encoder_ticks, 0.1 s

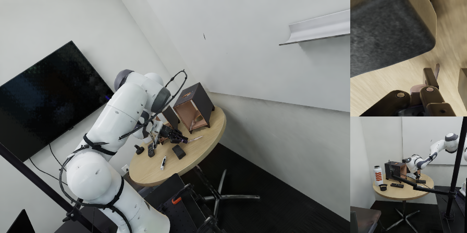R joints 18 71 62 -104 -97 93 148, 509 -316 20, -26 -50 -82, 88 -47 1, 25. Camera -583 -255 579, 94 -8 -34, -26 -80 -54
2252,2855,2752,863,947,3108,3730,25

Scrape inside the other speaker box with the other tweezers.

2261,2876,2742,878,941,3118,3750,24
